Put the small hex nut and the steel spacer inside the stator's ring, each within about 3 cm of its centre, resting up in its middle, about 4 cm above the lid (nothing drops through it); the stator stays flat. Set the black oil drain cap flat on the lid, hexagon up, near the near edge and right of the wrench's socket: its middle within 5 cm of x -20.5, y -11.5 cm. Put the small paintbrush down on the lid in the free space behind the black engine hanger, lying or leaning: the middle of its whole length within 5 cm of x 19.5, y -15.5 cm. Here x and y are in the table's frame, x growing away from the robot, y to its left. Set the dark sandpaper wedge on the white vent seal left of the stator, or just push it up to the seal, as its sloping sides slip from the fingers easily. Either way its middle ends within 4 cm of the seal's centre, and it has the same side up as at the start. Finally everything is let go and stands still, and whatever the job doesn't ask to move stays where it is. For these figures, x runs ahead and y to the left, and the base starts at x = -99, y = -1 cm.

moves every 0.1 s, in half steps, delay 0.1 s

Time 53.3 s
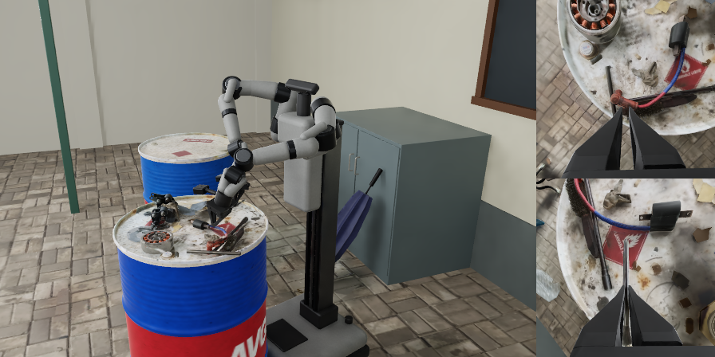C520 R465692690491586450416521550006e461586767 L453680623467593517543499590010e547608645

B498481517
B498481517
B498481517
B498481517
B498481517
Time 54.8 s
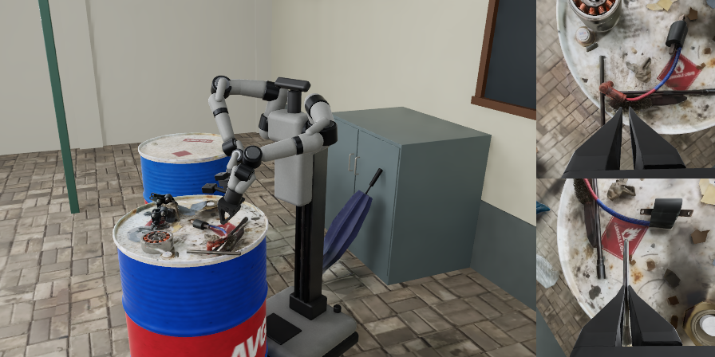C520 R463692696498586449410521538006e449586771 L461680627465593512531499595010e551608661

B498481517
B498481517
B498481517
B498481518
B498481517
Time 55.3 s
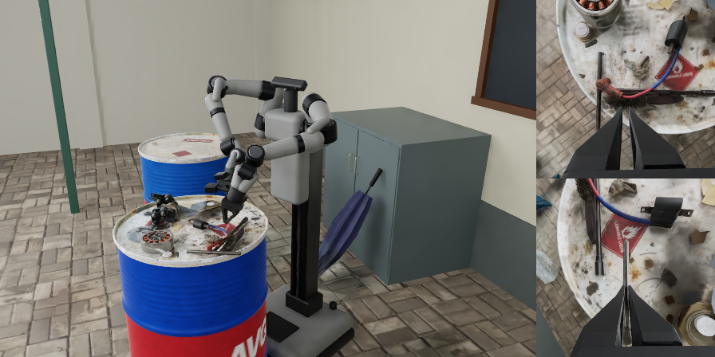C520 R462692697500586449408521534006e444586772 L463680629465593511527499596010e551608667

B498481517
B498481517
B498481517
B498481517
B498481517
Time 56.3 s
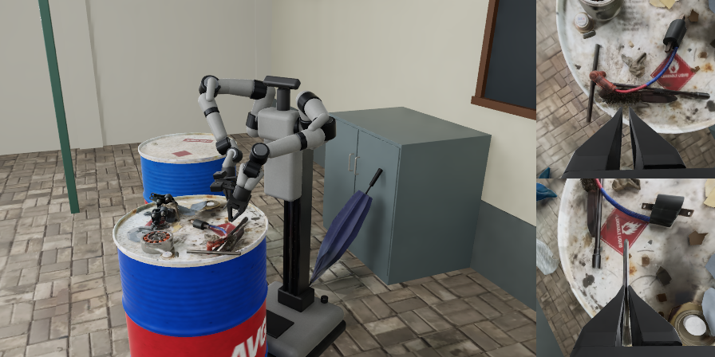C520 R460692701505586449406521526006e436586773 L467680632464593508518499598010e552608678

B498481517
B498481517
B498481517
B498486512
B499491507
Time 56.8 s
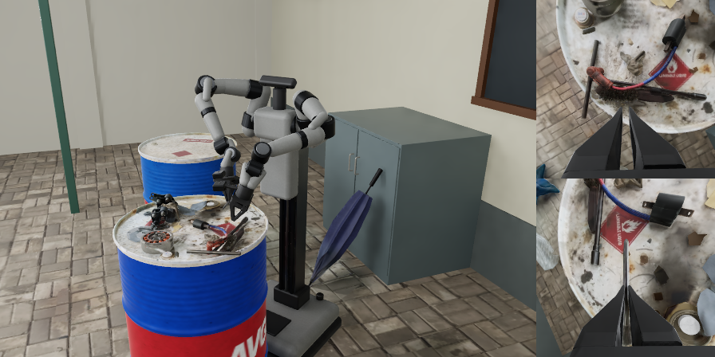C520 R459692702507586449405521522006e432586773 L469680634463593506513499599010e552608683

hold
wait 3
B503497506
B503497506
hold
hold
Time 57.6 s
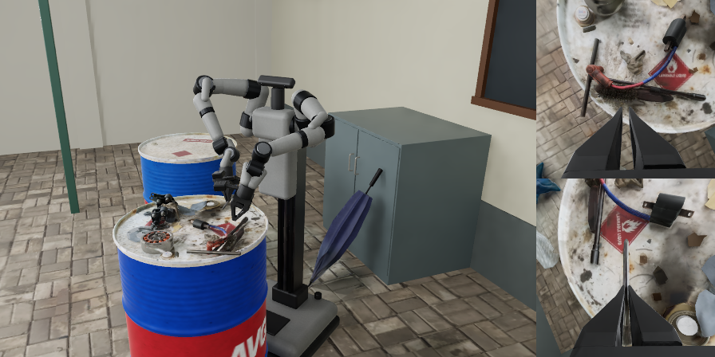C520 R459692702508586450404521520006e430585773 L470680634463593505512499599010e551608685

hold
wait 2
R457492490502496506500
R414486480502494513500
R380476465497496517500
R382476468498494516500e487502523
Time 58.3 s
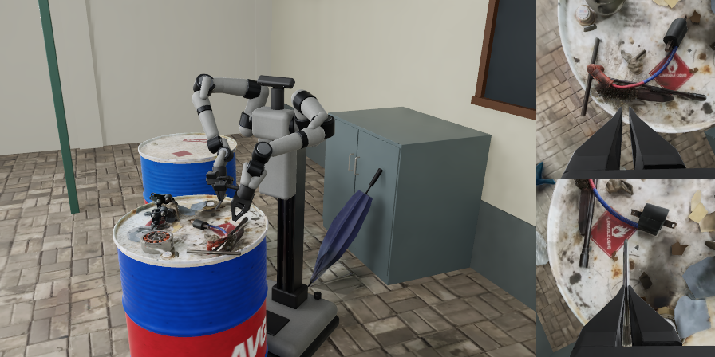C520 R448691700505587451403515517006e430584774 L470680634463593505512499599010e551608685

R387478472501492516500e483510518
R386478471500496514500
R389486478503494515500
R390482473500492514500
R391480467500492514500
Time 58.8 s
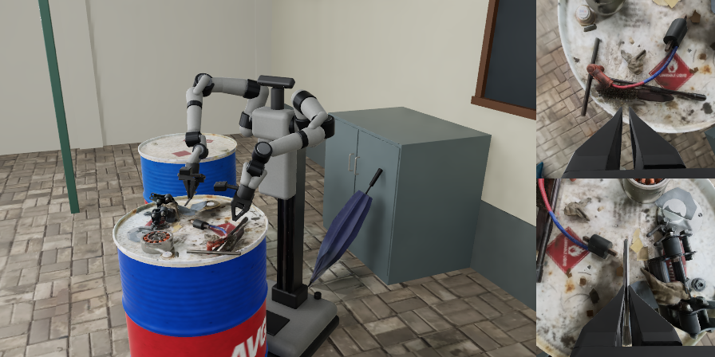C520 R418685693494587452401499511006e429584777 L470680634463593505512499599010e551608685

R397482468503492515500
R398484470503492515500
R398484470500492514500e487526480
R396486471500492514500e485532478
R394490475502492513500
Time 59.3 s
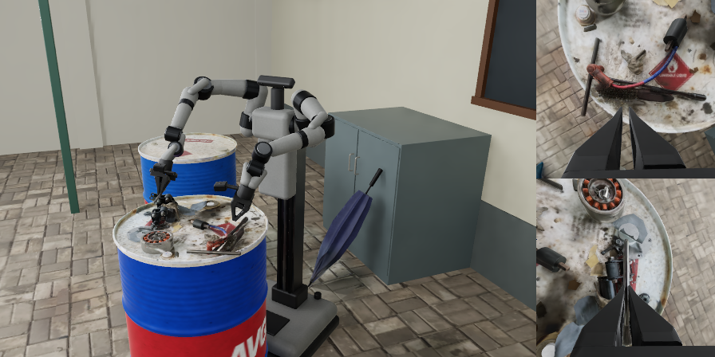C520 R390678685484586452401484505006e428588772 L470680634463593505512499599010e551608685

R396500481505494514500
R412506473503492512500
R446536474502492506500
R471562481501494504500
R494578492
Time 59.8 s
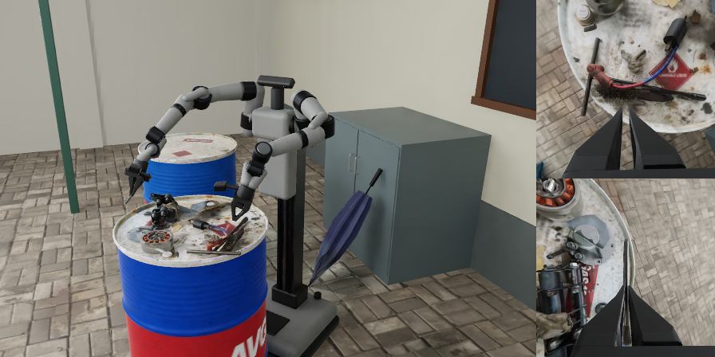C520 R365679682475585453404472501006e427597763 L470680634463593505512499599010e551608685

R507578493
R507570493
R501566494
R504560495
R506554494e491540494
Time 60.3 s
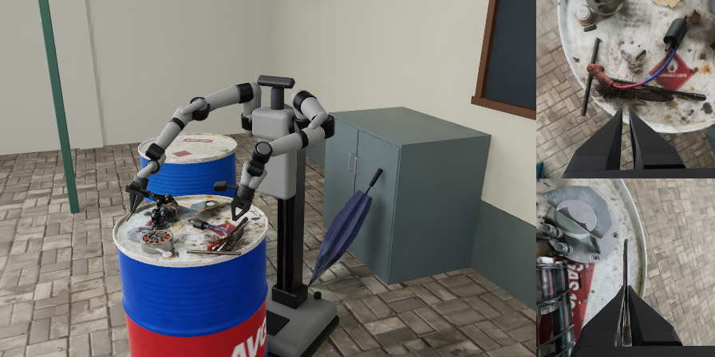C520 R365697682476585454404472499006e425607759 L470680634463593505512499599010e551608685

R506540494e491532497
R501534502
R497522507
R498510504
R501502497
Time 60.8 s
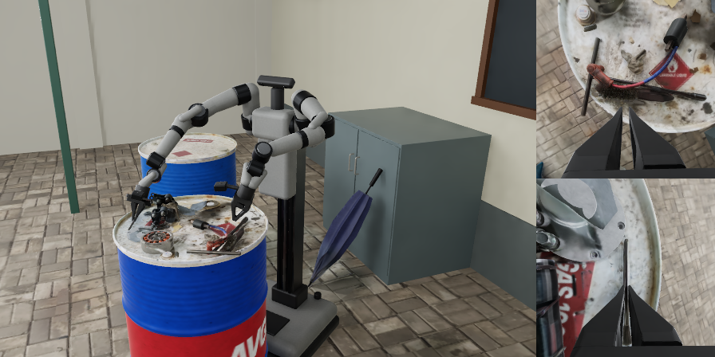C520 R366705681477585454404473499006e424613758 L470680634463593505511499599010e552608685

hold
hold
hold
R499498496
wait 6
Re480508521
Re462520540
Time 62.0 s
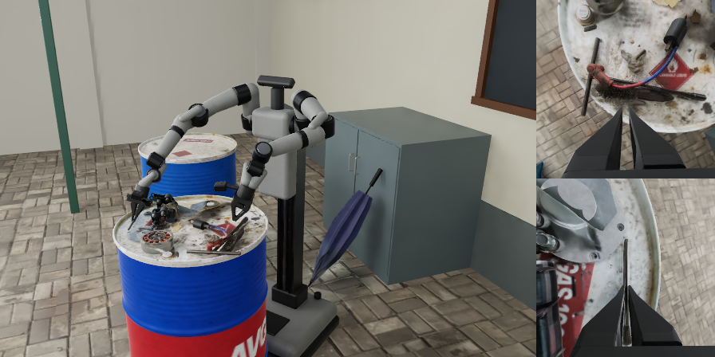C520 R366704680476584452404472498006e424614759 L470680634463593505511499599010e552608685

R498508516e455532552
R487516528504504499500e456546556
R486514529506504501500e459554557
R490510524506502501500e465564555
R487508523507502503500e469574554
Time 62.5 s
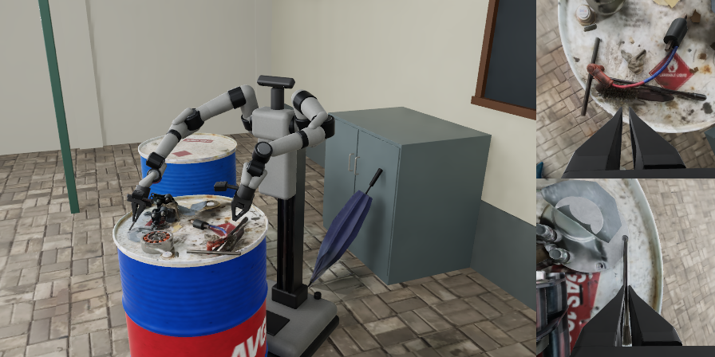C520 R368704677479584450403474498006e416621767 L470680634463593505511499599010e552608685

R480500523506504506500e475584556
R477498520503504505500e481598554
R476496521503504505500e488614554
R472496523503504508500e496626551
R467496530503508508500e505636547
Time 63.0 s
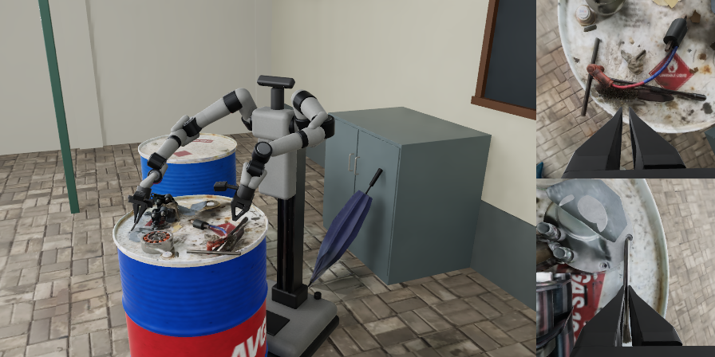C520 R370704676481585451403476496006e413631772 L470680634463593505512499599010e551608685

R458496538504510509500e516644542
R451498542504514509500e529646536
R446496549504516509500e541648528
R437496557504520509500e551648521
R430498564504524509500e562648516
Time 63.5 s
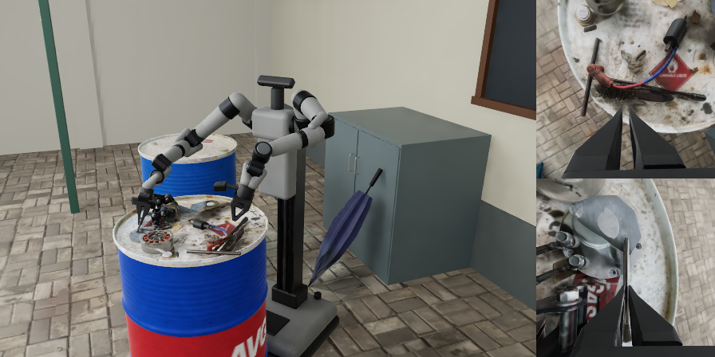C520 R374704672485585449404476488006e415646773 L470680634463593505512499599010e551608685

R428498568501526509500e554628516
R426496572501528509500e547608519
R425498578503530508500
R422498581503532508500
R418498579504530509500e520552525
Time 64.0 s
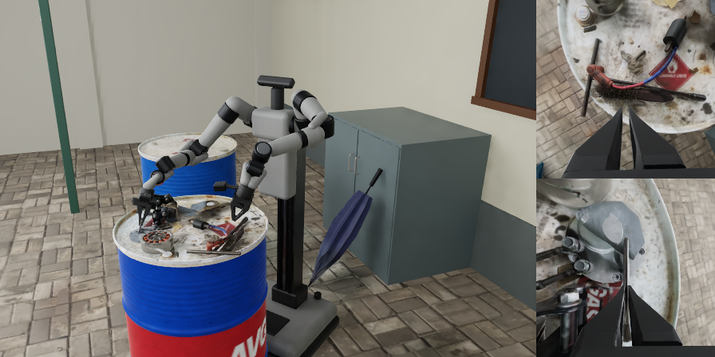C520 R375704671486585449404476487006e420657772 L470680634463593505512499599010e551608685

R417498578505528511500e518550524
R417498578505528511500
R418498579504530509500
R417498580504530509500
R417498580504530509500
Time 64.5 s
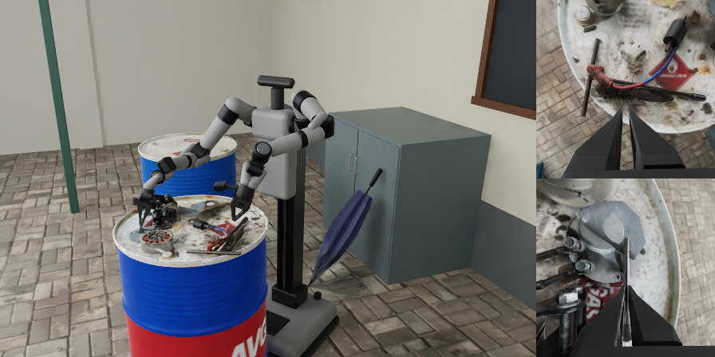C520 R376704670486585449404476486006e422660771 L470680634463593505512499599010e551608685

R413490585502530511500
R409480590502530511500
R404472594504530509500
R396464597503530512500
R390464591503532515500
R392464583501532519500
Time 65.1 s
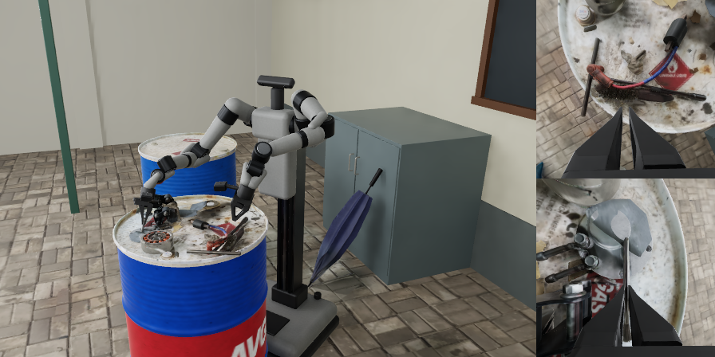C520 R378704672490586450403480484006e421660773 L470680634463593505512499599010e551608685

R393464577501532519500
R393464577501532519500
R393464577501532519500
R393464577501532519500
R408464560498528516500
R414464555498526516500
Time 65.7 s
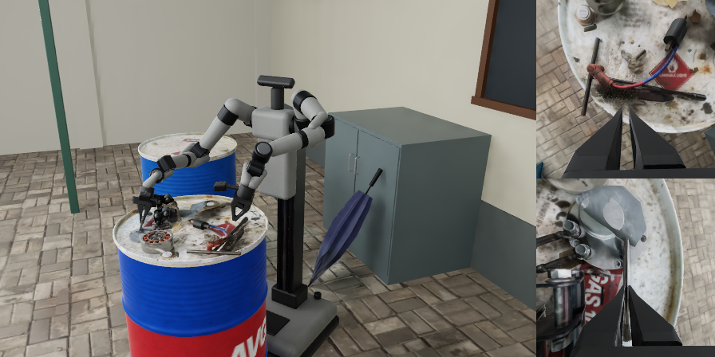C520 R374704676487587452403479488006e421661775 L470680634463593505511499599010e552608685

R429464538497518514500
R452468522497512509500
R472474509496508505500
R483482504498504504500
R488488503
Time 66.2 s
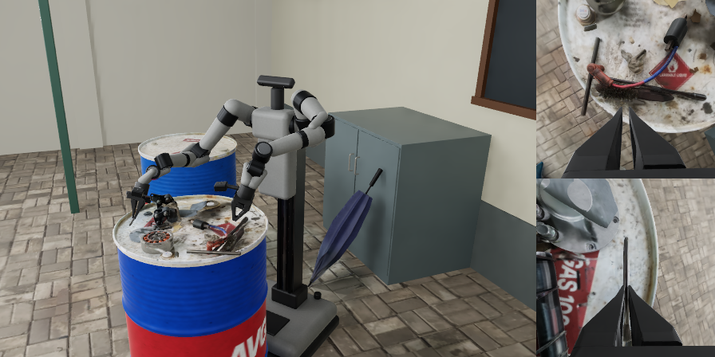C520 R365702682478586453404474497006e421662777 L470680634463593505511499599010e552608685

R496494501
R496496501
R496496501
hold
hold
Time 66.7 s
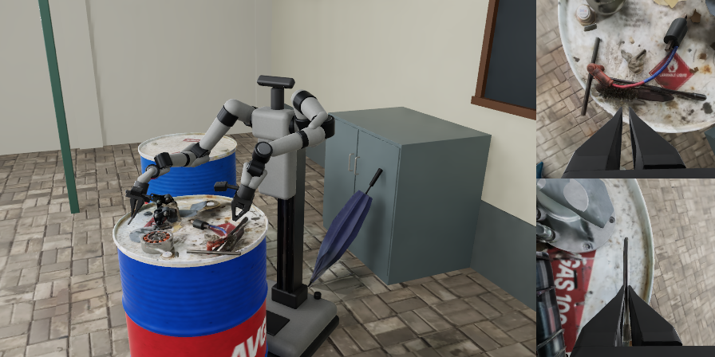C520 R365701682477585453404473497006e421662777 L470680634463593505511499599010e552608685

hold
R505506497
R508512494
R512512492
R512512492
R507516496
R506520498
R506522498
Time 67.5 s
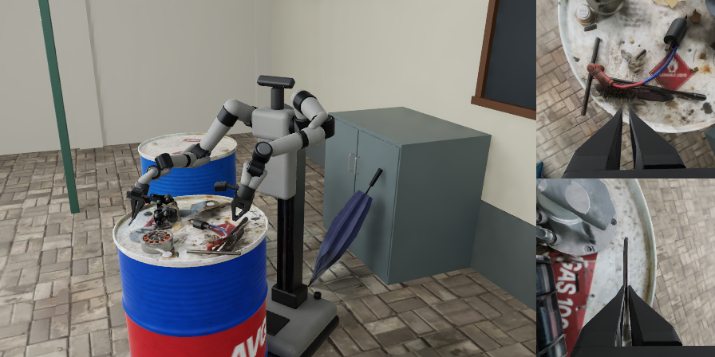C520 R366702682477585453404473498006e421663776 L470680634463593505511499599010e552608685

R506516498
R503508498
R502502496
R502502496
R502502496
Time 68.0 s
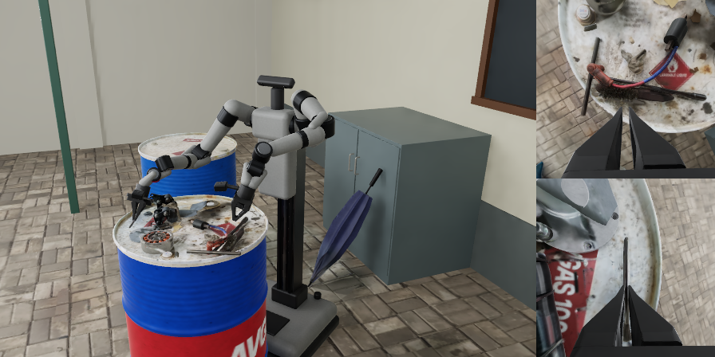C520 R366704682477586454404473499006e422663776 L470680634463593505511499599010e552608685

R502502496
R503504498
hold
hold
hold
R502500499500500500514
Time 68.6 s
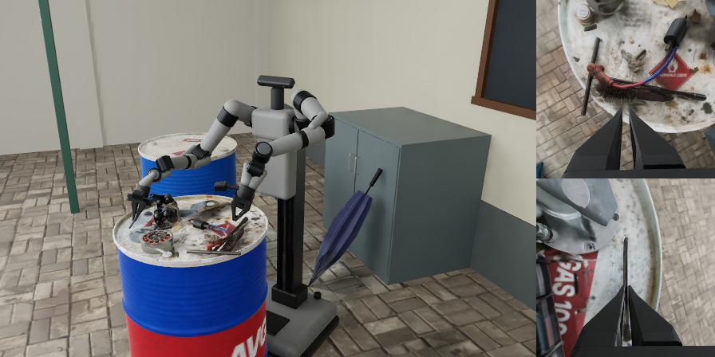C520 R366704682477585454404473498006e422663776 L470680634463593505511499599010e552608685

R500500500500500500513
R500500500500500500509
hold
hold
hold
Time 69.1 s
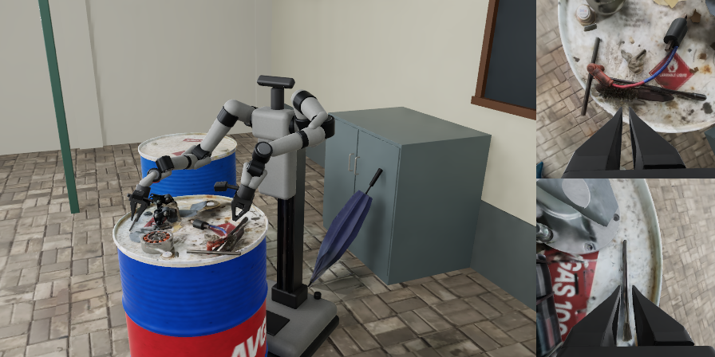C520 R366704681477585453404473498017e422664776 L470680634463593505511499599010e552608685

R501476502502500499500
R503452505506502498500
R508450516519504492506
R504446521527506494506
R503462527532508493508
R504474531532510490505
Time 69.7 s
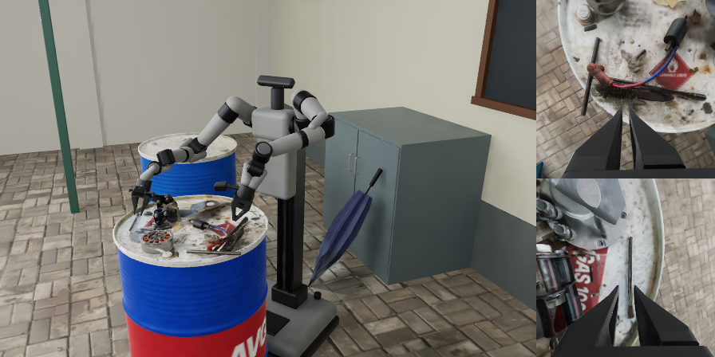C520 R370698685481593468402478496023e418653773 L470680634463593505511499599010e552608685

R507476532532510490507
R507472529532508490505
R508470523532508490508
R512470521530510492505
R516470516529508493507
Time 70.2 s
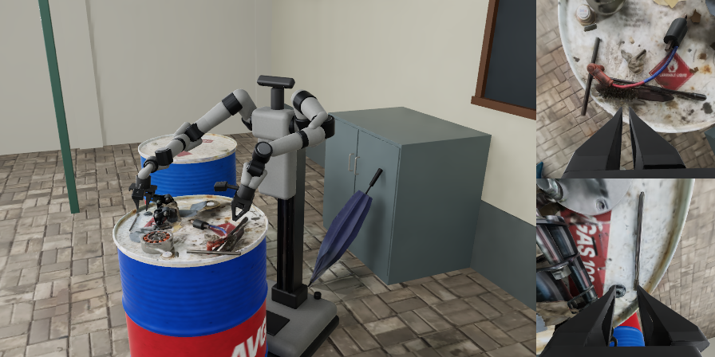C520 R372697694488599500401488497033e417634763 L470680634463593505511499599010e552608685

R514472514528508491505
R512478511523506492506
R513484506519504492500e548454442
R513498501509502496500e539470457
R510506493502500499500
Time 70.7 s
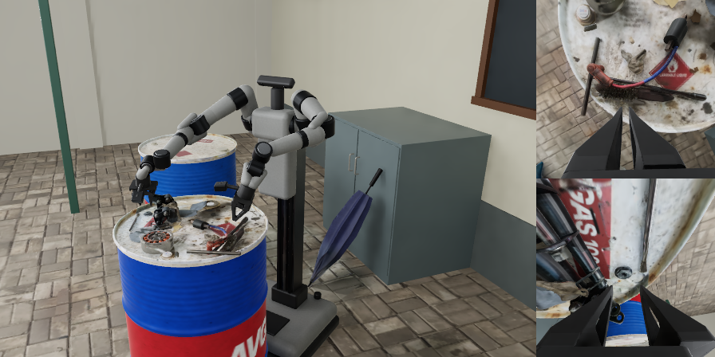C520 R375695700496597523400495502041e425622750 L470680634463593505511499599010e552608685

R504502492
hold
R499496498
R499496498
R499496498
hold
R497498509
R496498519
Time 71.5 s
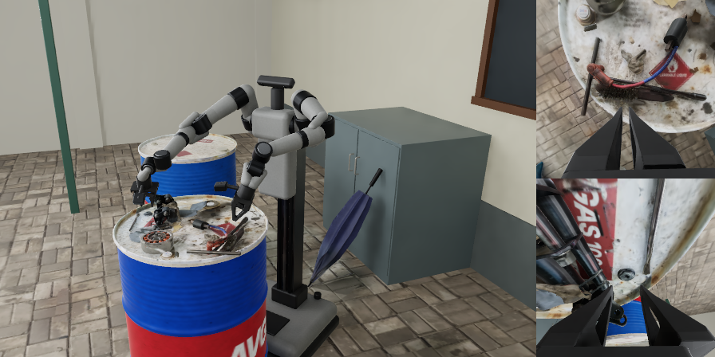C520 R376696699496597523400496501041e427621748 L470680634463593505511499599010e552608685

R492500524e488490518
R488500525e495488511
R490494517
R493494512
R494496513
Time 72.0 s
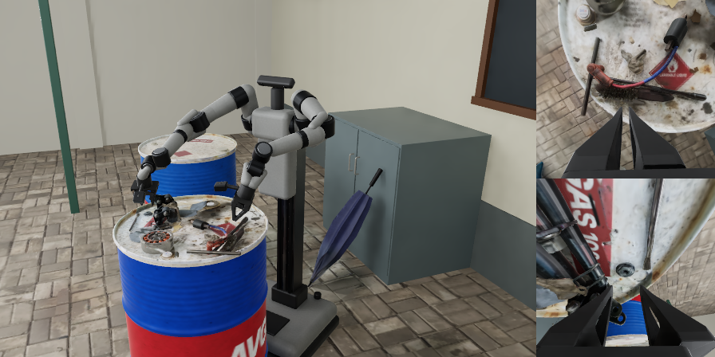C520 R375696703497597523400496501041e425619751 L470680634463593505511499599010e552608685

R494498516
R495500511
R494500502501506502500e515494483
R498502494498510501500e517496479
R498504489495512503500
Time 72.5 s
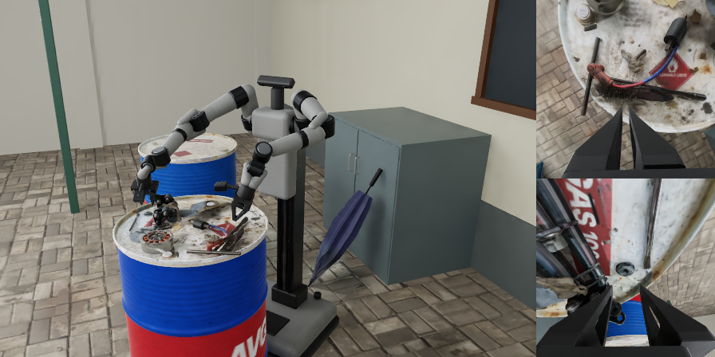C520 R375696703497597522400496503042e424619752 L470680634463593505511499599010e552608685

R500506486492514503500
R504510488492514503500
R506516491492514503500
R506512494496510501500
R505506497e509494489
